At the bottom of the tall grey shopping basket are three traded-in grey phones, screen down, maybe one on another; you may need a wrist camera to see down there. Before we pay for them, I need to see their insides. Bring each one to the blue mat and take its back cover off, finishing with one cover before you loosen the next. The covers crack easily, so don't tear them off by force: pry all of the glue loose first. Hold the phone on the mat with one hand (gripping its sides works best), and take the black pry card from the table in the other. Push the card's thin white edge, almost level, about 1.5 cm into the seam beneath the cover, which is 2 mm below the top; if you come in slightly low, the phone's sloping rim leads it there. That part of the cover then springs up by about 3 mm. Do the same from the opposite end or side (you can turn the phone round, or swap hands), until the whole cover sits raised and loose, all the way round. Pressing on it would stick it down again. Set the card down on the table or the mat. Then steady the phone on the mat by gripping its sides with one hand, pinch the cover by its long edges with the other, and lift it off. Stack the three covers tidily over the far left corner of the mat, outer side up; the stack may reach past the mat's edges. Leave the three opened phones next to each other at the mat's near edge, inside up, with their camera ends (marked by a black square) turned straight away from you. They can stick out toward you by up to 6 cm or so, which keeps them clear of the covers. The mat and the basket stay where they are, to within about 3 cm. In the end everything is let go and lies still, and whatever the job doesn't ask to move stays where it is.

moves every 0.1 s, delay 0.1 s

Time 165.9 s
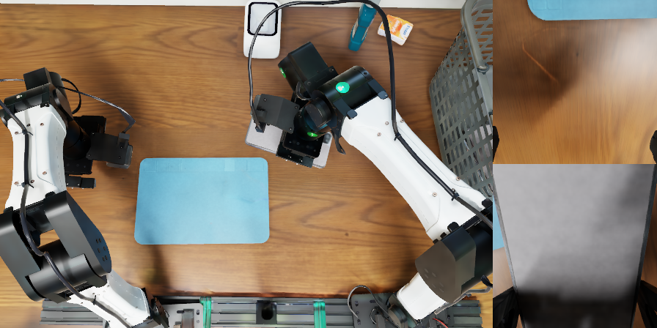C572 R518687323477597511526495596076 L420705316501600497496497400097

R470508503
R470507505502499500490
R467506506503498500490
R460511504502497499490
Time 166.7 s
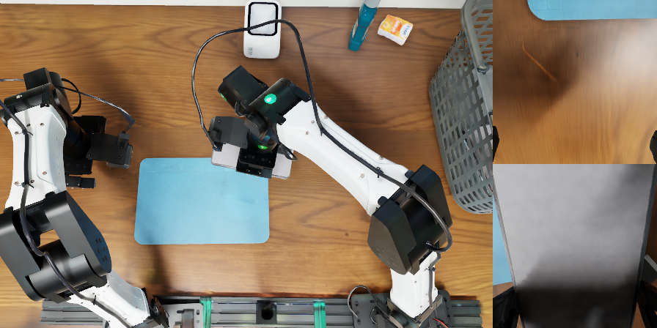C572 R500703319486599503517499599076 L420705316501600497496497400097

R469509501
R470510501501498499490
R468509502501498499490
R461513502501496499490
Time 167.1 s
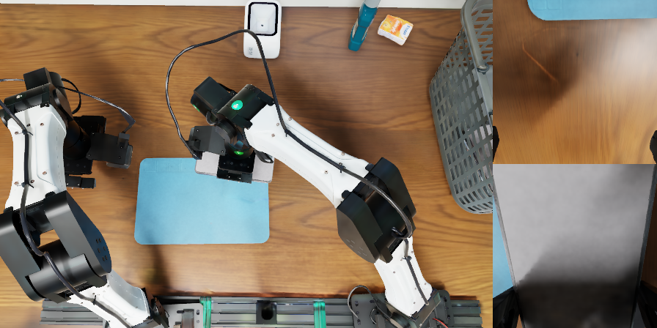C572 R491710318490600499512502599076 L420705316501600497496497400097

R470509500501497499490
R474510500502498500490
R477511503503499500490
R480512504503499501490
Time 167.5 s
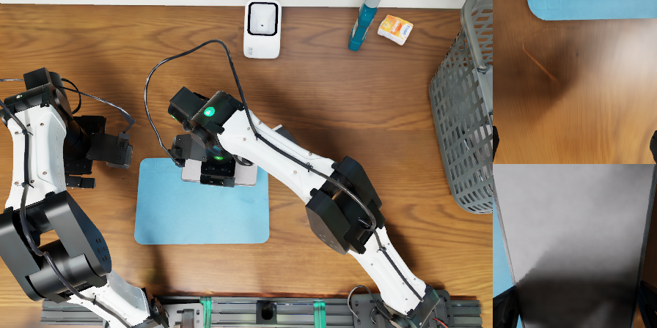C572 R483717317494600497508504600076 L420705316501600497496497400097

R485515503
R489514503503500502490
R491512504503501502490
R495510501
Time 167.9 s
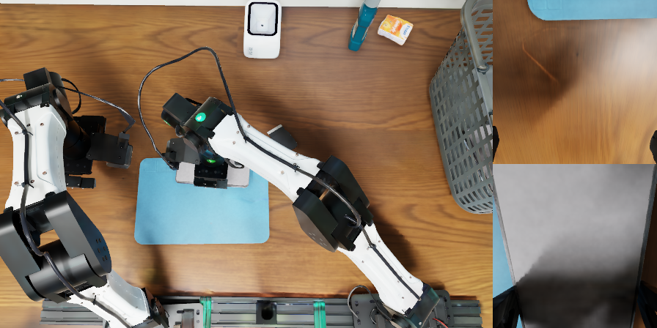C572 R480723317494600497507503600076 L420705316501600497496497400097

R496511499
R496511500
R496511500
R496510499
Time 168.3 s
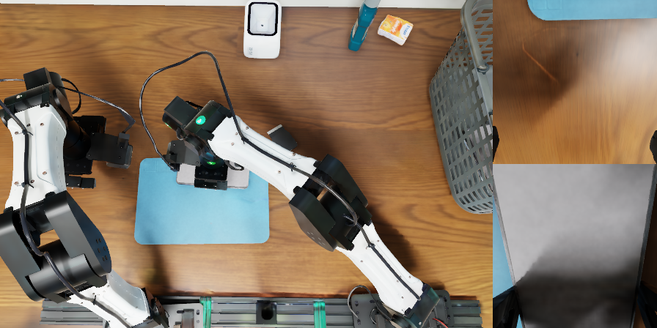C572 R480727317494600497507503600076 L420705316501600497496497400097

R496507499
R498505498
R499505497
R501505496
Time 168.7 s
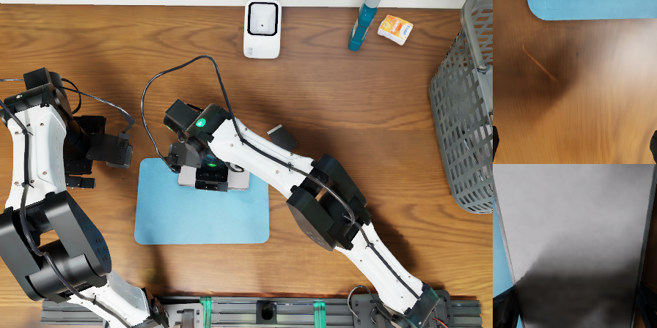C572 R480729317495600497507503600076 L420705316501600497496497400097

R501505497
R501504497
R501504497
R501504497
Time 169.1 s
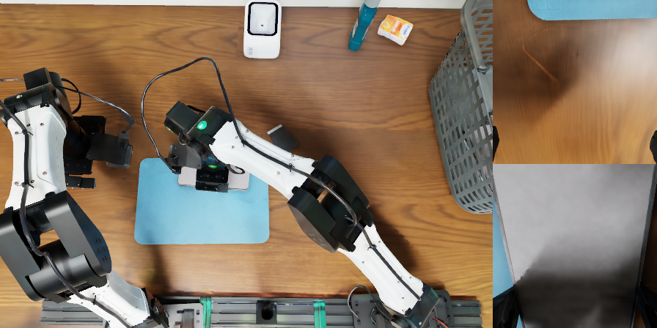C572 R480729317494600499507501600076 L420705316501600497496497400097

R501504497
R501504497
R501504497
R501504497
R501502497500500500514
R501501497500500500514
R501501497500500499510
R500500496
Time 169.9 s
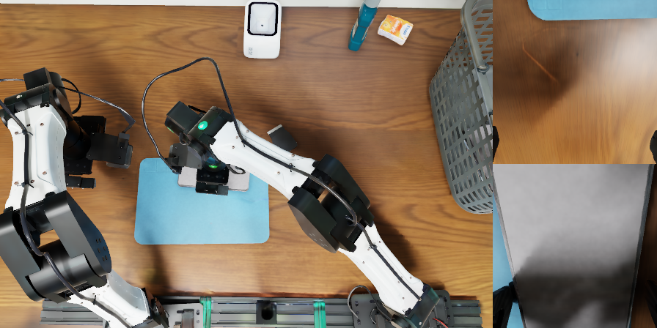C572 R480729317494600499507501600088 L420705316501600497496497400097

R498487499502500502500
R495474501504500505500
R495461503506501508500
R494449505508502512500
R502452509509508517500
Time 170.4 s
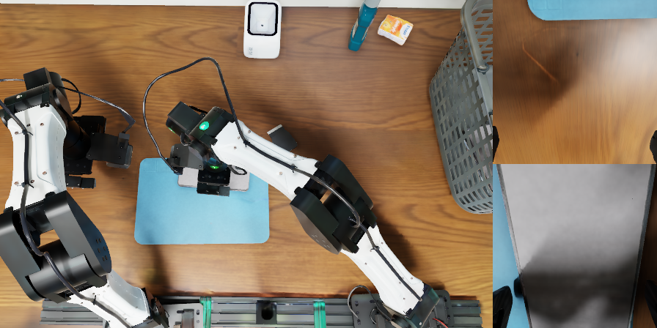C572 R481728317494600499507501600088 L420705316501600497496497400097

R512463510507513519500
R524477507504517519500
R529486507502519518500
R527487504501518518484 L515501500
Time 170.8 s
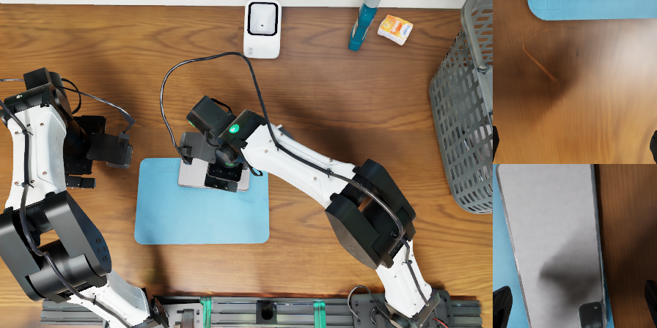C572 R483720320477597510516493598088 L420705316501600497496498400097

R523486503502517518484 L530501500
R515484502502513515492 L531500500
R512484502502512513500 L532497501
R510485503503511514500 L534497501502497501500
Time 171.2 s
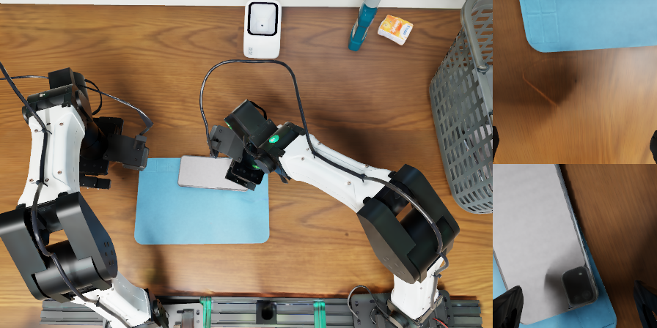C572 R494720322466592518534494594073 L427707315502600496492496400097

R514486504503512514500 L541498500501497501500
R511485503502510511500 L530498500501497501500
R510485504503510511500 L529498500502495501500
R510485505505510512500 L532498500502495501500
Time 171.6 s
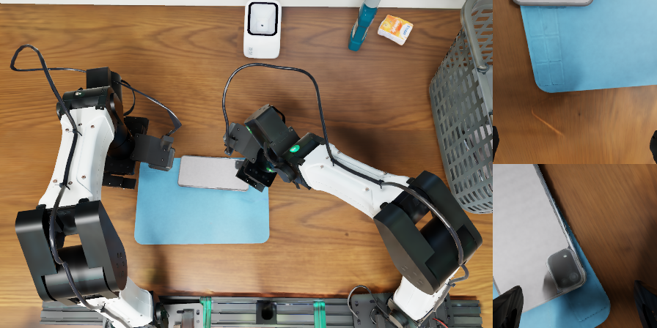C572 R499721323459588525546496589073 L440707316501600496491496400097

R514486505505511513500 L540498499501496500500
R511486505503509510500 L529497500501496500500
R510487504504509510500 L529498500501495500500
R511486506506510512500 L533499500502496500500
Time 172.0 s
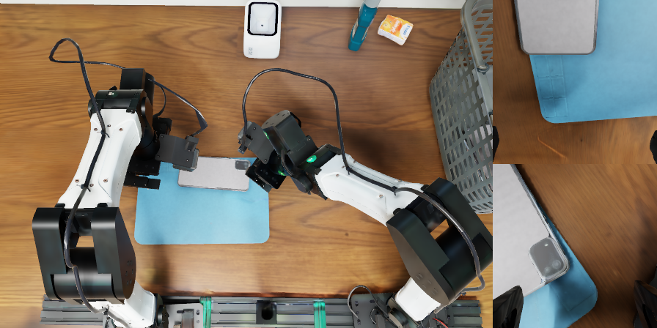C572 R504721324455584532554496584073 L451707316501600496490496401097

R515487506506512512500 L541500500502497500500
R512487505504510510500 L530499500501496500500
R512487505505510509500 L529499500501495500500
R513487507507511510500 L533500501501495500500
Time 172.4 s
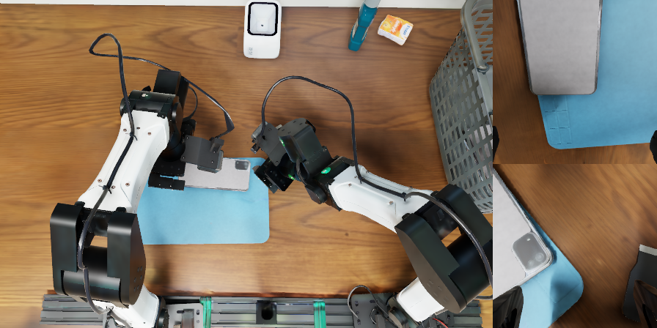C572 R508721325451577541562498578073 L463708316500600497490497401097

R517487508507512510500 L539500502501496500500
R514489507505510508500 L531501504500496500500
R516489508506511508500 L526501507501495500500
R516488509508512509500 L524501508501495500500
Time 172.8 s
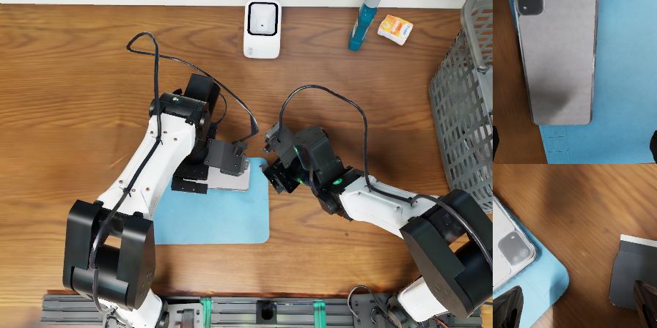C572 R512721325449572548568499573073 L474708314500600497489497401097

R517488508508512508500 L524500508501496500500
R516489507507511507500 L521500509501497500500
R511488507505508505500 L514499509501497500500
R511488507505508505500 L508499508501497500500
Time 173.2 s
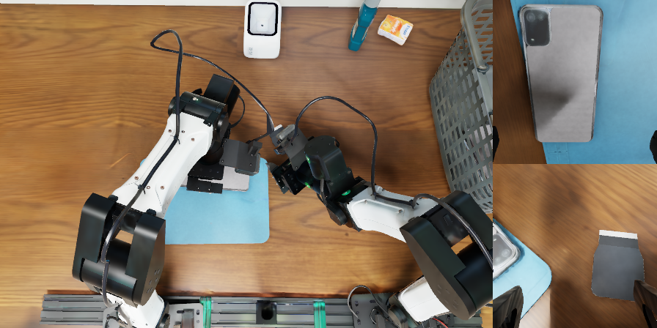C572 R516721327449565557574500567073 L480708315500600497491497400097

R510486508507508505500 L504499507
R511487508507509505500 L503499507
R511488508506509505500 L503499507
R512489508506509505500 L503499507
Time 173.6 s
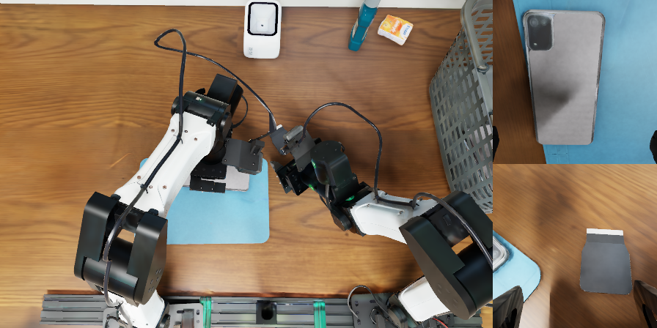C572 R519720327451561562578500562073 L482708315500600498492498400097

R512490508506509505500 L502500505
R510492506505507504500 L501500503
R508493505503505503500
R506495504502504502500
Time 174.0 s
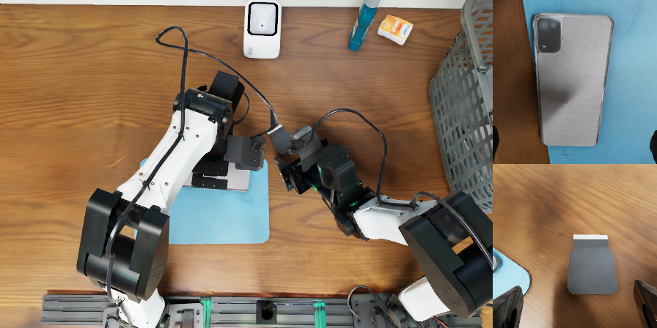C572 R522719329452556567582500558073 L482708317500600498493498400097

R504494504502504502500
R503494504502503502500
R503494504502503502500
R502494504502503502500
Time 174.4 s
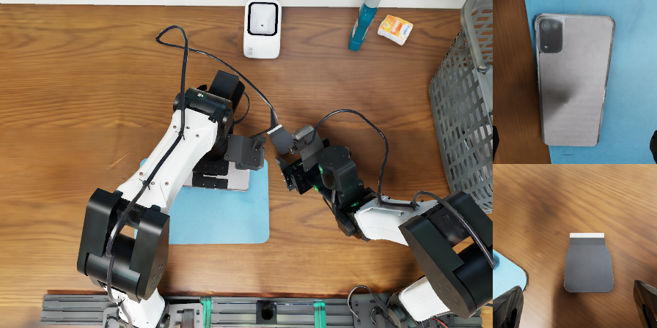C572 R522719329452556568582501557073 L482708317500600498494498400097

R502495503
R502496502
R501496502
R500496501
